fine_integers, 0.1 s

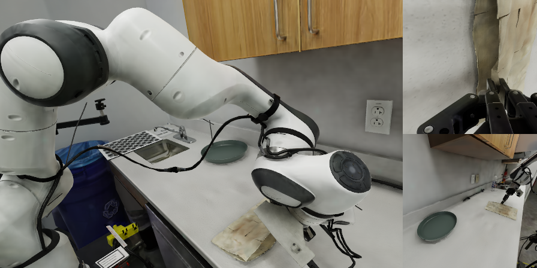R 531 -215 54, 22 58 -78, -3 81 59, 9. Camera 112 -552 525, 50 80 -32, 80 -57 -17
53093,-21475,5360,582,27723,9083,871

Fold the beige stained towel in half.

53173,-21917,4326,597,27952,8871,3
